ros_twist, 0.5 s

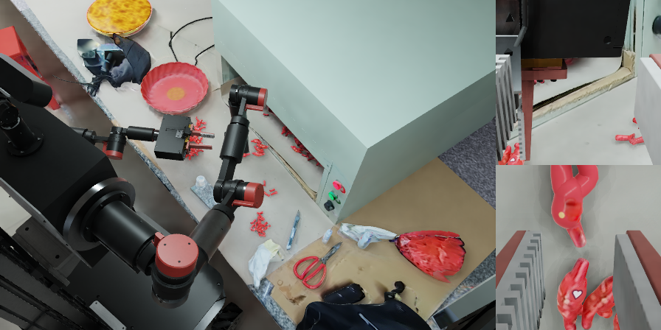R 525 -125 71, 13 0 -99, 75 65 10, 19. L 427 -66 151, 50 -86 0, -86 -50 -5, 35. Camera -122 -639 1248, 43 33 -84, 61 -79 0

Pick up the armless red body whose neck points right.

right_twist: {linear: {x: 0.003, y: -0.006, z: -0.027}, angular: {x: 0.00, y: 0.02, z: 0.00}}
right_gripper: {position: 0.018}
left_twist: {linear: {x: 0.000, y: -0.001, z: 0.000}, angular: {x: 0.01, y: 0.01, z: 0.00}}
left_gripper: {position: 0.034}
